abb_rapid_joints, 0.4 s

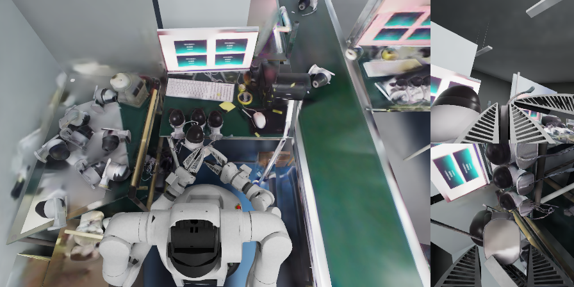R joints -112 4 14 -133 134 -46 -41, 380 -37 192, 71 68 -19, -41 18 -89, 76. L joints 102 16 18 -97 -24 -44 -30, 393 1 211, 73 -58 36, -66 -73 16, 13. Camera -115 -39 1292, 45 -2 -89, -1 -100 2
T_ROB_R: MoveAbsJ [-112.2,4.4,14.2,-132.7,133.5,-46.5,-41.0], vmax, fine, tool0;
T_ROB_R: g_MoveTo 75.9;
T_ROB_L: MoveAbsJ [102.4,15.6,18.5,-96.8,-24.1,-44.2,-30.1], vmax, fine, tool0;
T_ROB_L: g_MoveTo 13.5;

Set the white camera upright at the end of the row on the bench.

T_ROB_R: MoveAbsJ [-109.5,4.3,10.3,-131.3,129.4,-43.2,-39.3], vmax, fine, tool0;
T_ROB_R: g_MoveTo 73.6;
T_ROB_L: g_MoveTo 0.0;
